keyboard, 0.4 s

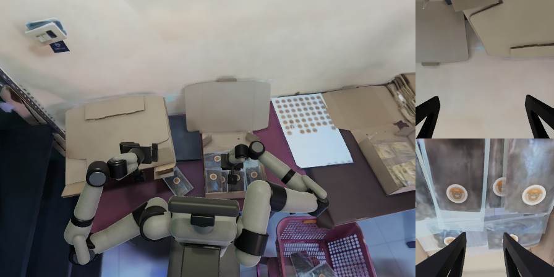R 115 1115 506, -3 100 7, -100 -3 3, 38. L -237 848 479, 8 61 79, -100 4 7, 89. Camera 1263, 1 86 52, 100 -1 0

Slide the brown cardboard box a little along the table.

R> a21 f5 w8 i1 q1 x1
